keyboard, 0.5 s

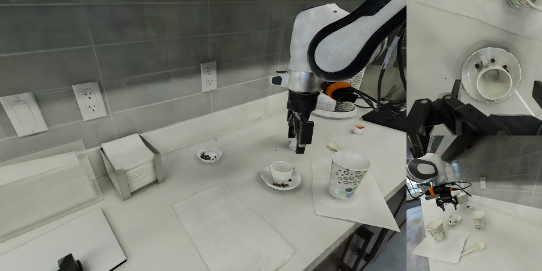R 250 329 532, 2 100 0, -11 1 -99, 88. Camera 456, -2 47 88, 100 5 0

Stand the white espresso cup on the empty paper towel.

> a1 f4
